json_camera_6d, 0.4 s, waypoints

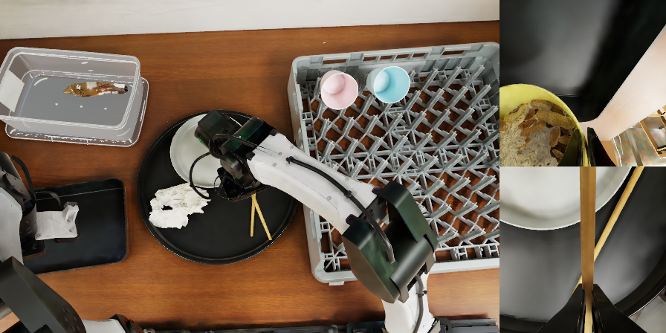R -2 39 850, 1 28 96, 93 -35 9, 7. L -437 159 796, -35 53 77, 38 83 -40, 7. Camera 894, -1 -36 -93
{"right": {"position": [-0.002, 0.039, 0.850], "rotation": [-0.365, -0.894, 0.260, 0.931, -0.354, 0.091], "gripper": 0.007}, "left": {"position": [-0.437, 0.159, 0.796], "rotation": [0.855, -0.152, 0.495, 0.380, 0.834, -0.401], "gripper": 0.007}}

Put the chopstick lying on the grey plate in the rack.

{"right": {"position": [0.040, 0.010, 0.808], "rotation": [-0.381, -0.904, 0.194, 0.923, -0.359, 0.138], "gripper": 0.000}, "left": {"position": [-0.436, 0.167, 0.801], "rotation": [0.776, 0.019, 0.631, 0.362, 0.806, -0.469], "gripper": 0.000}}
